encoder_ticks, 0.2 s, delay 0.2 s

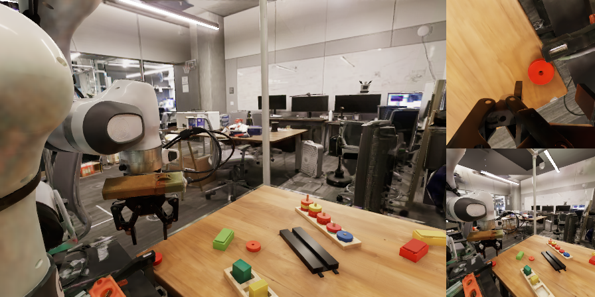R joints 34 -1 7 -175 17 175 -40, 233 171 60, 1 1 -100, -90 43 -1, 58. Camera 64 -304 365, 62 76 -21, 77 -64 -3
2439,2041,2125,56,2237,4043,1588,58

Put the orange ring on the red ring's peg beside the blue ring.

2368,2164,2199,88,2305,4127,1520,58
